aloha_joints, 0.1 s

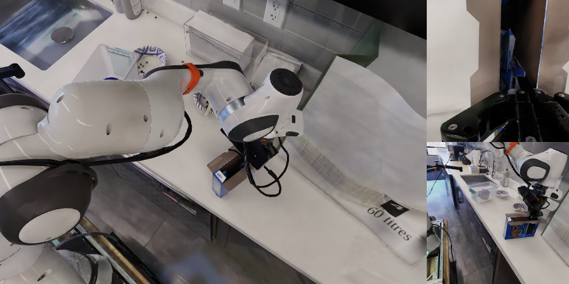R joints 6 15 -22 -112 12 124 -14, 578 -145 134, -1 8 -100, 17 98 7, 1. Camera 201 -308 949, 35 29 -89, 66 -75 1
[0.097, 0.261, -0.391, -1.958, 0.211, 2.172, -0.249, 0.02]

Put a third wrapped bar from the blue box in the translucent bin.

[0.101, 0.259, -0.395, -1.967, 0.202, 2.188, -0.238, 0.00]
